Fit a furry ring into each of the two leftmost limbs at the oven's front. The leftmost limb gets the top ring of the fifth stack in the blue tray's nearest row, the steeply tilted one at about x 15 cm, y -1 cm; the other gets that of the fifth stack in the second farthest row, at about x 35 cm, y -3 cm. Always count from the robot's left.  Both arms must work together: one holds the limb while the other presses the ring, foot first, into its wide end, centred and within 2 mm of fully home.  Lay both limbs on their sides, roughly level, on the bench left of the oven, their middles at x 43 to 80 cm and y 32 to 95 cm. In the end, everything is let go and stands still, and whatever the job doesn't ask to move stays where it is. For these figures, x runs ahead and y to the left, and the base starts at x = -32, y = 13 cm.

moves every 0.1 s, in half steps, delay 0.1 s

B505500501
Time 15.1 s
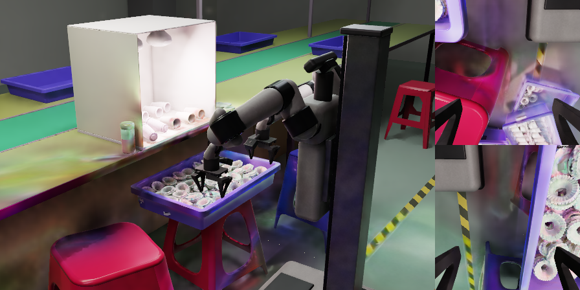C521 R543705743498600501417498556089e618619760 L494707669501600498583499444090e506619595

B510501500
B515501500
B518502500
B518502500
B519503500
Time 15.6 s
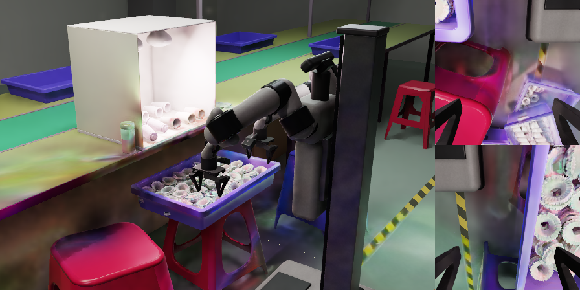C521 R539705746498600501417498556089e615619762 L490707671501600498583499444090e503619597

B518503500
B519503500
B519503500
B519503500
B519503500
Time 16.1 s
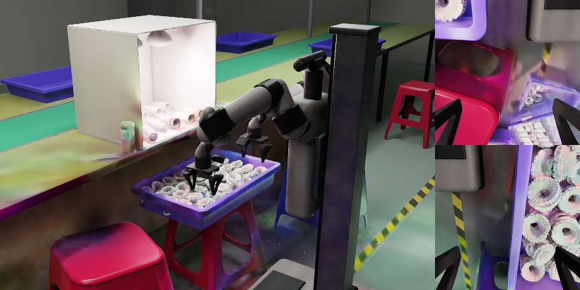C521 R534705748498600501417498556089e610619765 L485707674501600498583499444090e498619599

B519503500
B519503500
B519503500
B518503500
B518503500
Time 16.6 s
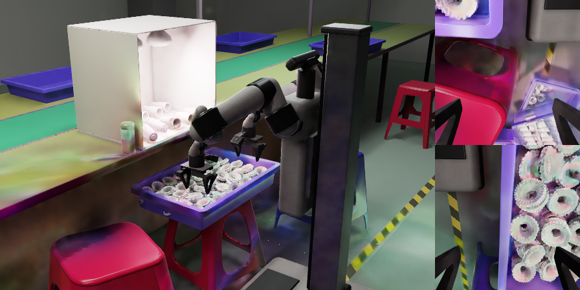C521 R528705751498600501417498556089e604619768 L479707677501600498583499444090e492619602

B518503500
B519503500
B519503500
B519503500
B519503500
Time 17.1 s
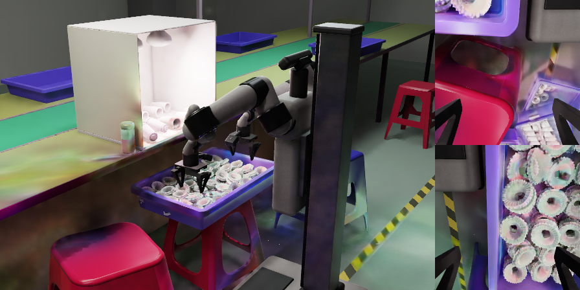C521 R523705754498600501417498556089e599619771 L474707679501600498583499444090e487619605

B519503500
B519503500
B519503500
B518503500
B518502500
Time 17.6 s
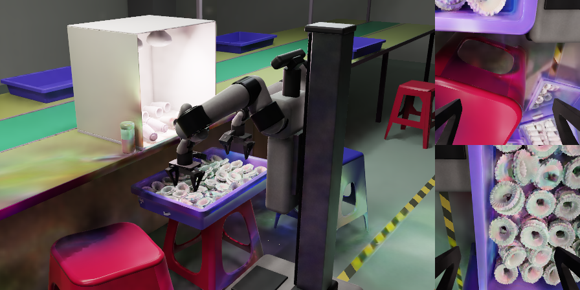C521 R517705757498600501417498556089e593619774 L468707682501600498583499444090e481619608

B518502500
B519502500
B519503500
B519503500
B519503500
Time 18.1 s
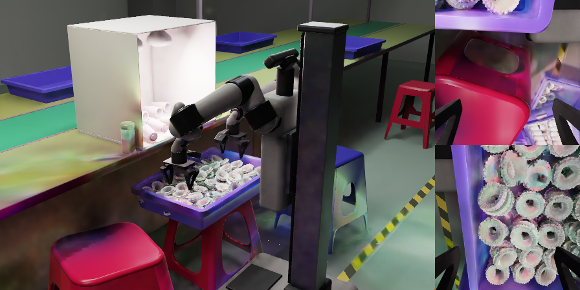C521 R512705760498600501417498556089e588619777 L463707685501600498583499444090e476619611

B519503500
B519503500
B514502500
B509502500
hold
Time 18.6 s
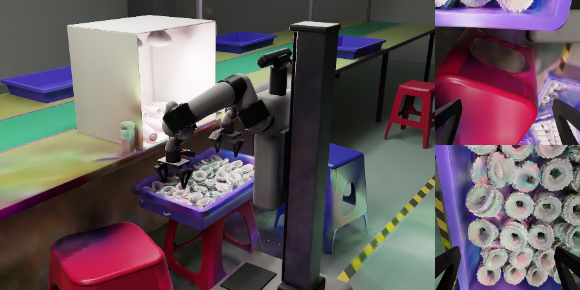C521 R507705763498600501417498556089e583619779 L458707688501600498583499444090e472619613

hold
hold
hold
R500502500502498499480 L499494506498506501471
R501504497501494497480 L499486513498512504471
R504512492500488493491 L497468528494530509485
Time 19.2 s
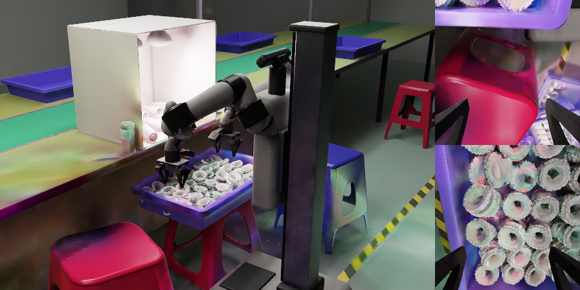C521 R507706762499600501416498555067e582619779 L458707688500600497581498442058e471618615

R503516491503482491500 L496452541492542513500
R502518489505476487500e466484496 L494436555491552518500e496446541
R502522484504470485500e459482496 L493428561489558520500e500440543
R497520485507466486500 L489420566490560521500
R496520483509462484500 L489422566490560521500
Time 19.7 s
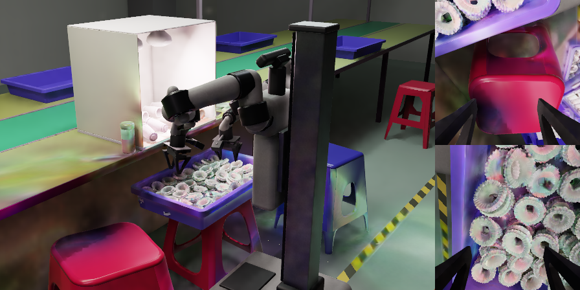C521 R508711759510599505407507535068e575618779 L458692700484598492547500411060e470609622

R504528478506462481500 L495430557486560519500
R502528482506462481500 L492428559487560521500
R502528482506462481500 L489430563487560521500e509454538
R502526482508462480500 L487436562487558521500e509454542
R502526482508462480500 L484444569487558521500
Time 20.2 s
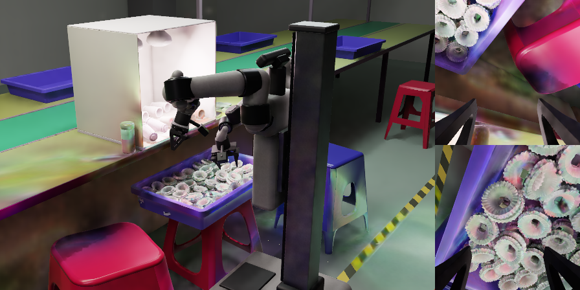C521 R510719754524596516403524504068e564620778 L455676715464593494495492400060e470601631

R502528482506460481500 L480454574489560520500
R505528482506460481500 L469464579489560520500
R505528482508462480500 L466474579488558518500
R502526484508464483500 L466480586488558518500
R502524484507466486500e443500481 L466484589488560518500
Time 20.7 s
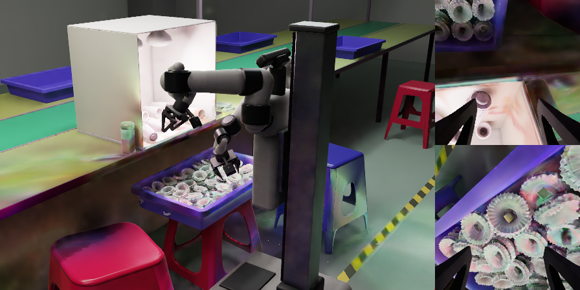C521 R512726749531590531412540474068e553623776 L447666734449585508448476418060e469598644

R504520488505474487500e449494479 L470490581488554515500
R497514488505478489500 L475494570489548512500
R493508493504484495500 L488498549493534507500
R502508496501490494500 L494500531495520503500
R502504503502496496500 L499504513498510501500
